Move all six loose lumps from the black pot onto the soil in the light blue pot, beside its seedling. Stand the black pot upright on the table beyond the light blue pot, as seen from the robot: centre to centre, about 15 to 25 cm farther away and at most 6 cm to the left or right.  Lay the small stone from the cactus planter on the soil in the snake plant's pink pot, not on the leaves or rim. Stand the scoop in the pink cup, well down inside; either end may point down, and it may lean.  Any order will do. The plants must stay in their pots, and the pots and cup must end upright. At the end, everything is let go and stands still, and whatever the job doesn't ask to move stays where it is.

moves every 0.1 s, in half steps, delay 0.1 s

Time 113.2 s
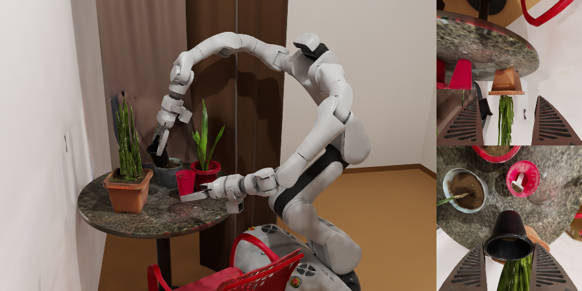C520 R430662679464593499531511406101e505563745 L472683614422536551445500416111e589590593

R487504519503510503500
R483506523503512503500
R480506527503514503500
R478504526502516505500
R478506526504516506500
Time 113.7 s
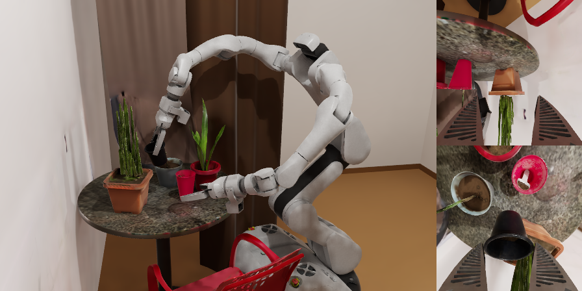C520 R427664684462592505521514403101e504566744 L472683614422536551445500416111e589590593

R481504523503512503500
R482510519500510504500
R480512520500510504500
R477512521500510504500
R476512523500510506500
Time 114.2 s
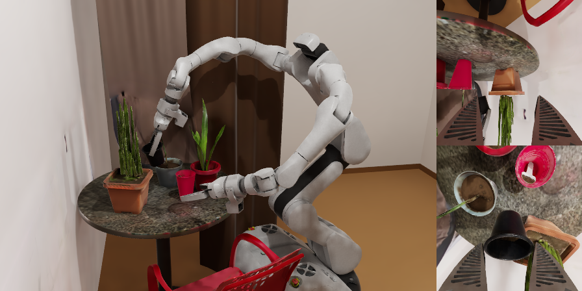C520 R423666689460591510512516402101e504568744 L472683614422536551445500416111e589590593

R476514523502512507500
R476512523502510507500
R477514521500510504500
R483512517500508504500
R480514518499508504500
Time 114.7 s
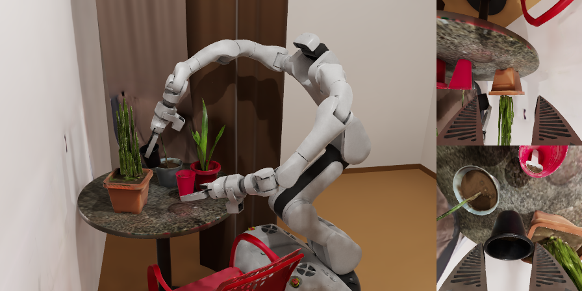C520 R418670693458589514503517402101e503571745 L472683614422536551445500416111e589590593

R479516516498506506500
R477518517498506506500
R476518519498506506500
R474520518498506506500
R474518518498504506500
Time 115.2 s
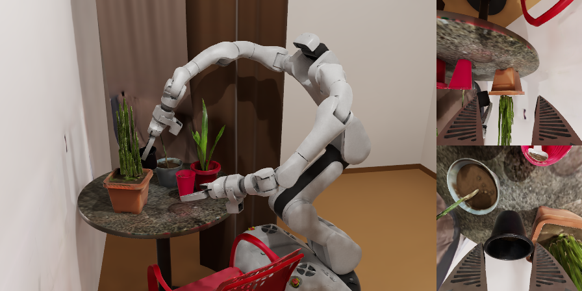C520 R414674696455588515498515401101e503573746 L472683614422536551445500416111e589590593

R475518516498504506500
R476518519499506508500
R482512515500504506500
R483512511499502504500
R477514511496500505500
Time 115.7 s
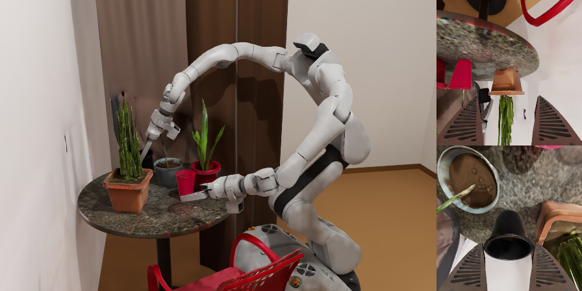C520 R411679699453587515494513401101e502575747 L472683614422536551445500416111e589590593

R473518516497502508500
R475520516498502506500
R476522513496500505500
R475520514495500507500
R475518514497502508500
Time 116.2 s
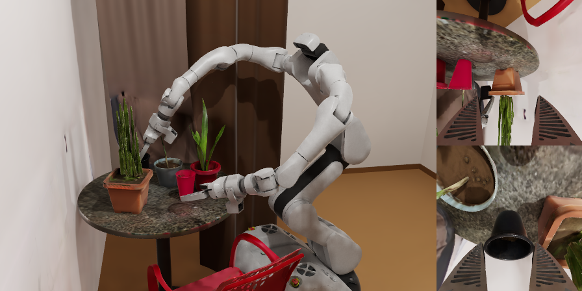C520 R406684701449585512493510401101e501578749 L472683614422536551445500416111e589590593

R475518514498502506500
R481512510
R479512509498500506500
R476516508495500507500
R476522513496500505500
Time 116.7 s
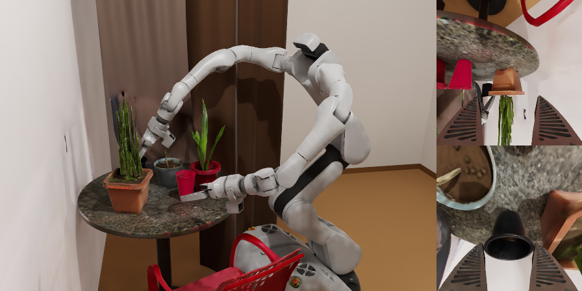C520 R402688703446584510492507401101e501581751 L472683614422536551445500416111e589590593

R476522513496498505500
R474520512496498505500
R477520511496500505500
R477518511496500505500
R482510508
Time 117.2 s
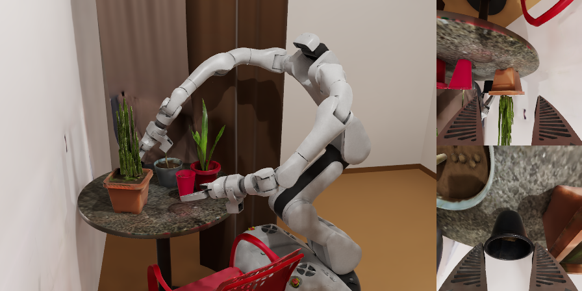C520 R398694704444583506493502400101e500585752 L472683614422536551445500416111e589590593

R484508509499500504500
R485512505
R485514507499500504500
R488514504
R490510505499500504500
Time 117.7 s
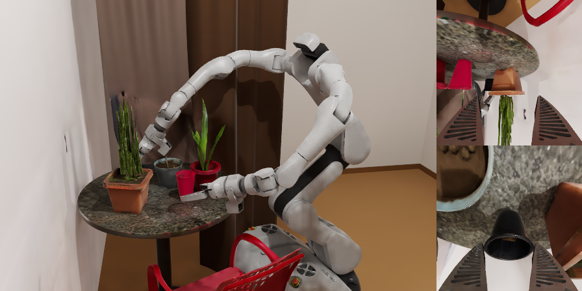C520 R395698705443582504493500400101e501589753 L472683614422536551445500416112e589590593

R492510504
R494510504
R492508504
R491506501
R496506500
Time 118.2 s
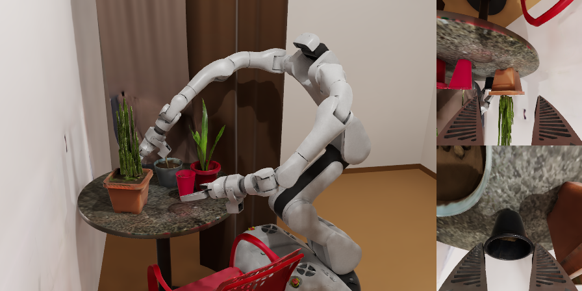C520 R395701706442581504493499400101e501592753 L472683614422536551445500416112e589590593

R497508501
R496504500
R496502500
R496502500
R496502500
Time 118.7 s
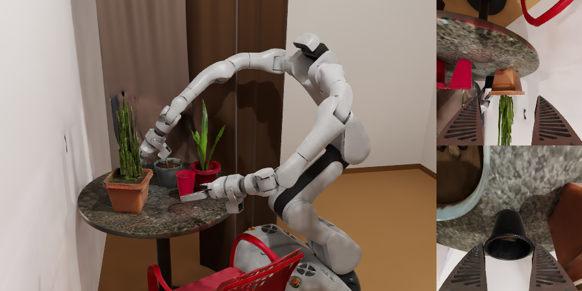C520 R395703706442581504493499400101e501594753 L472683614422536551445500416112e589590593

R496502500
R496502500
R496502500
R496502500
R496502500
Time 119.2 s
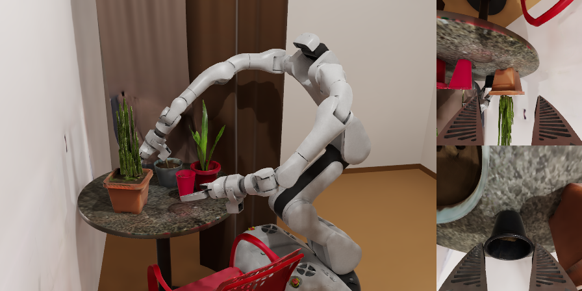C520 R395704706442581504493499400101e502595752 L472683614422536551445500416112e589590593

R496502499
R496502499
R496502500
R496502500
R496502499
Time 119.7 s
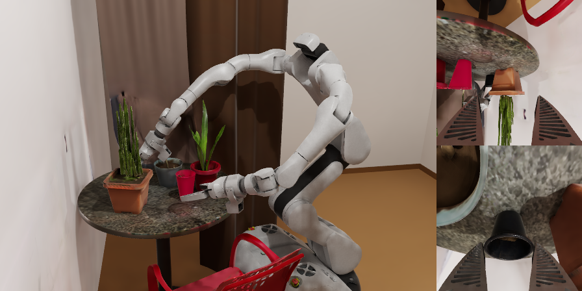C520 R395705706442581504493500400101e502597752 L472683614422536551445500416112e589590593

hold
hold
hold
hold
hold
